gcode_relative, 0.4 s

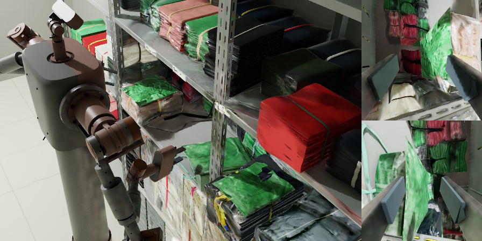R 406 -112 151, 93 29 -20, 23 -7 97, 45. L 378 478 244, 84 -44 -32, -34 4 -94, 60. Camera -386 -1361 1378, 44 69 -58, 84 -54 0

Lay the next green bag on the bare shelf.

T1 G91 G1 X1.9 Y-3.0 Z-23.7 A0.3 B-0.6 C0.1 S45.2
T2 G91 G1 X0.0 Y0.0 Z0.0 A0.0 B0.0 C0.0 S59.7
